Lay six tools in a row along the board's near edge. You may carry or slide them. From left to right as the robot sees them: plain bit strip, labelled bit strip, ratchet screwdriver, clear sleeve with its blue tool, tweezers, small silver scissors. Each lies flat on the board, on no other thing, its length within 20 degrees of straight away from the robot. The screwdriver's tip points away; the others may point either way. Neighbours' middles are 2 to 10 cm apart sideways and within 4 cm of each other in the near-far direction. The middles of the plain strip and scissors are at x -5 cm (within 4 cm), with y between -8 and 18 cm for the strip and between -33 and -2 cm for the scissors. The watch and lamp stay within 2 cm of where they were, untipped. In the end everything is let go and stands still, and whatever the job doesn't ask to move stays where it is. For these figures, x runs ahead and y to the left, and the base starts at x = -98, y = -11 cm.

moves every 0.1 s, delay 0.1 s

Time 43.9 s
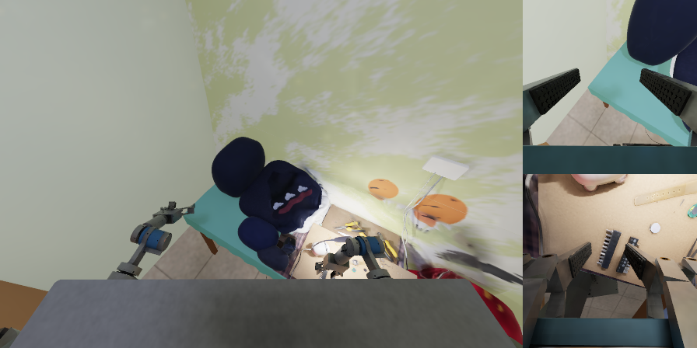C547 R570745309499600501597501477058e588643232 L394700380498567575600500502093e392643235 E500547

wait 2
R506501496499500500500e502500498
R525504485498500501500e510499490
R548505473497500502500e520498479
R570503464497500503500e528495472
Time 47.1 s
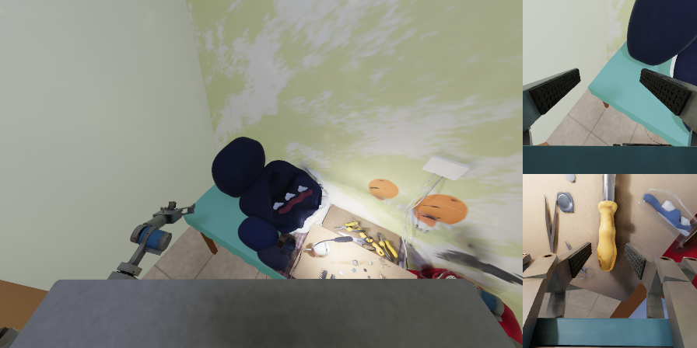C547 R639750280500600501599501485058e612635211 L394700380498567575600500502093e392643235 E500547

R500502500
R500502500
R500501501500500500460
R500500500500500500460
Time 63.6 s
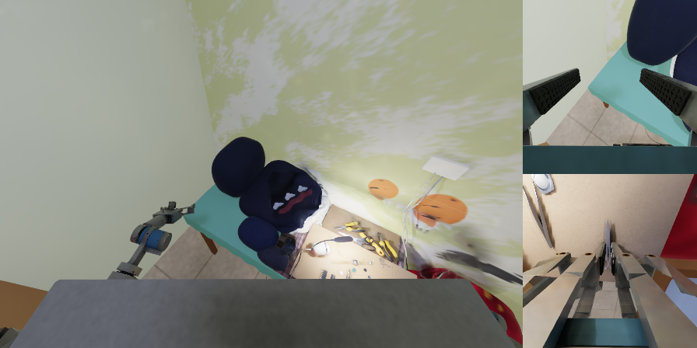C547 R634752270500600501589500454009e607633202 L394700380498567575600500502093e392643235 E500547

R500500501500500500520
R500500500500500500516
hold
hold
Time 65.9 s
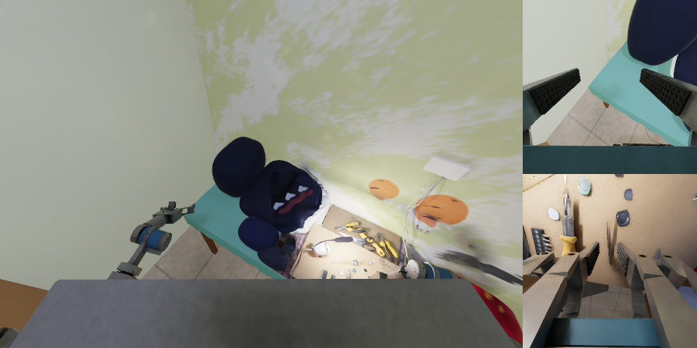C547 R614747290499600501593502463032e606638215 L394700380498567575600500502093e392643235 E500547

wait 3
R501505499
R501509500
R502509501
R501504500
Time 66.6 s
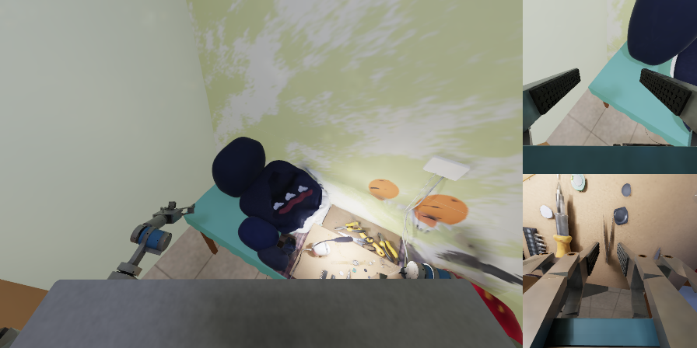C547 R615749289499600500593501463032e606638215 L394700380498567575600500502093e392643235 E500547

R500504500
R500506500
R500504500
R500503500
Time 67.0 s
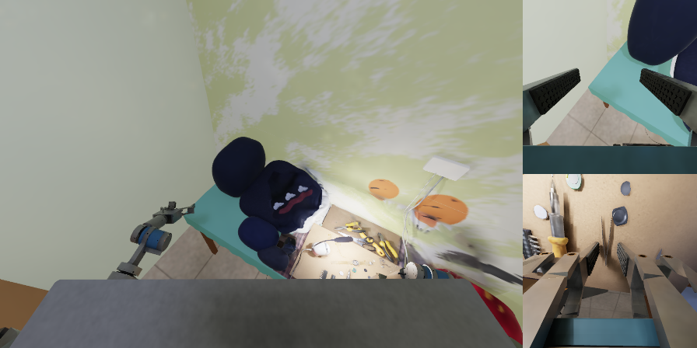C547 R615751289499600500593501462032e606638215 L394700380498567575600500502093e392643235 E500547

R500503500
R500503500
R500502501
R500501501500500499468
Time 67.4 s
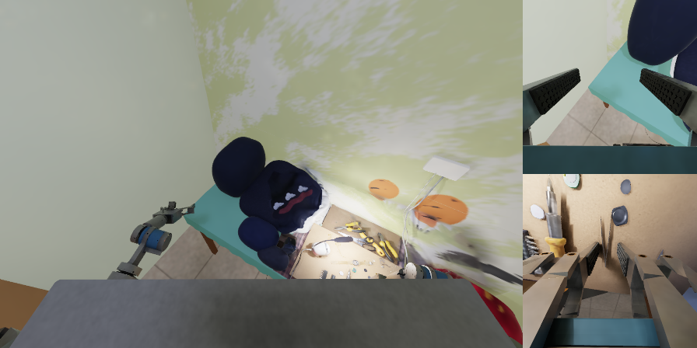C547 R616752290499600500593501462032e605639216 L394700380498567575600500502093e392643235 E500547

R501500500500500499468
R500500500500500500481
hold
hold
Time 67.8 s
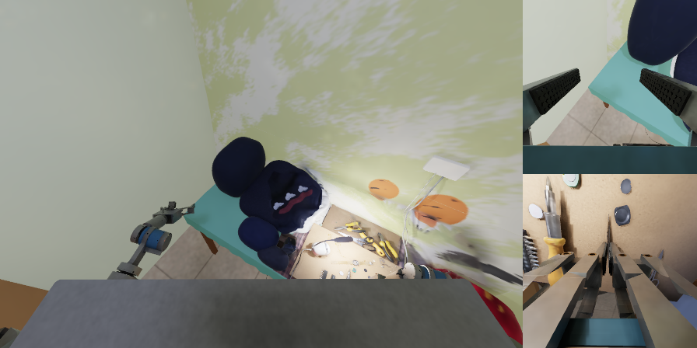C547 R616752289500600500593500462003e605639216 L394700380498567575600500502093e392643235 E500547

hold
R500497500
R500495500
R500493500
R500491499
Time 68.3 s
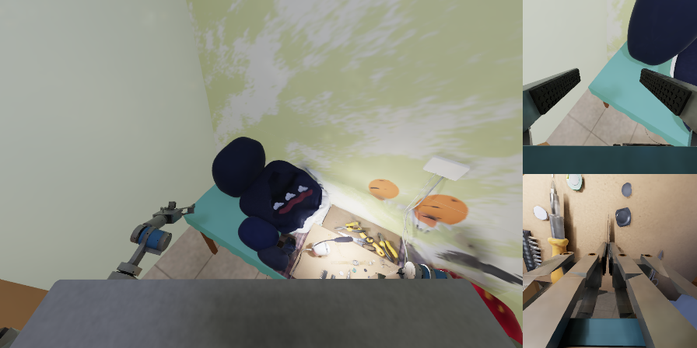C547 R615751290500600500593501463003e605639216 L394700380498567575600500502093e392643235 E500547

R500490499500508500497
R500490500500516500497
R500495501501510500497
hold
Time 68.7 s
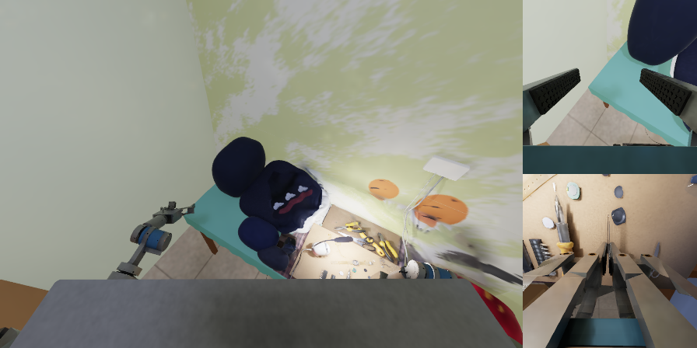C547 R615747290500600501587501450003e604638214 L394700380498567575600500502093e392643235 E500547

hold
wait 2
R503502484e498497488
R511503456e494490465
R514503450e493487462
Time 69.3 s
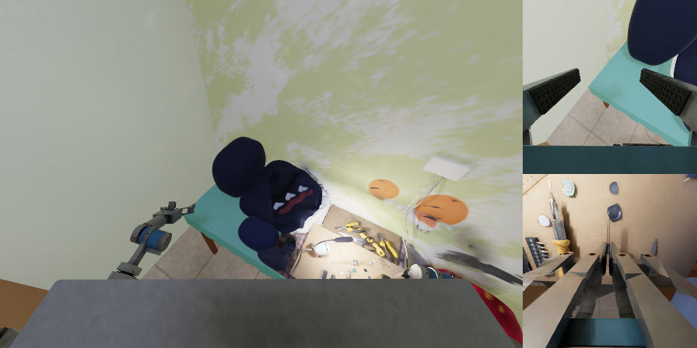C547 R618748279500600501587501450003e602637208 L394700380498567575600500502093e392643235 E500547

R508502473e496493481
R502500494
hold
hold
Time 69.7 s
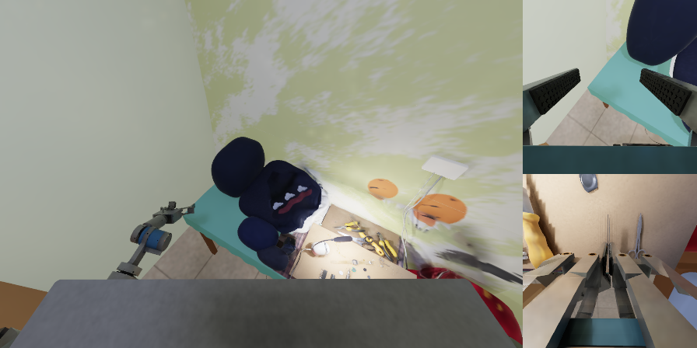C547 R620748275500600501587501450003e601635202 L394700380498567575600500502093e392643235 E500547

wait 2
R500503502
R499505503
R499503502
R499503501
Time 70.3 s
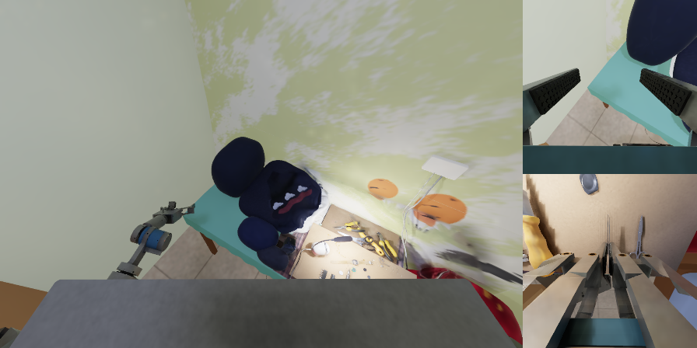C547 R620749276500600501586501450003e601635203 L394700380498567575600500502093e392643235 E500547

R500505501
R500505500
R500502500
R500502501
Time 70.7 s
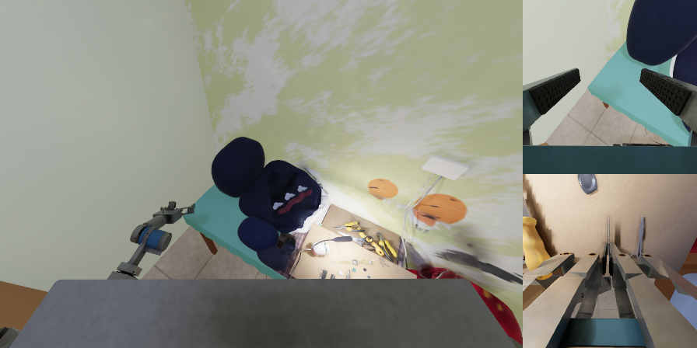C547 R620750276500600501586501449003e601635204 L394700380498567575600500502093e392643235 E500547

R500504501
R500502500
R500501500
hold
